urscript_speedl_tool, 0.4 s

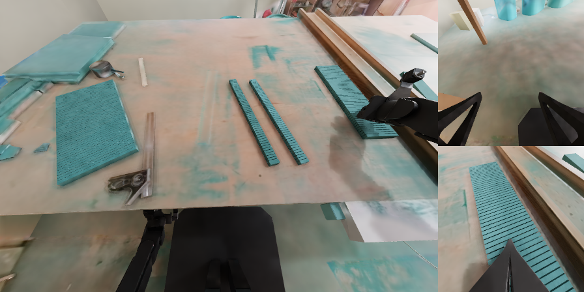R 502 333 336, 25 64 72, 94 2 -34, 0. L -273 712 83, -8 53 84, 99 15 0, 100. Base. Camera 362, 0 87 50, 100 0 0

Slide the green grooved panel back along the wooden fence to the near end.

speedl(in_tool([-0.078, 0.050, -0.095, 0.03, -0.11, -0.05]), a=5) # right
rq_move(255) # right
speedl(in_tool([0.000, 0.000, 0.000, 0.00, 0.00, 0.00]), a=5) # left
rq_move(2) # left
set_base([0.000, 0.000, -0.002])
